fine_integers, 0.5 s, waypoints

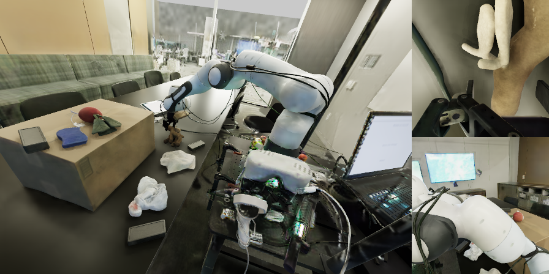R 681 -355 38, 13 -4 -99, 30 95 0, 75. Camera 195 564 627, 17 -84 -52, -95 -29 15
68097,-35534,3775,4641,29706,-264,7543

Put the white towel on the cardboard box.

67658,-35365,6754,4648,29650,-274,7456
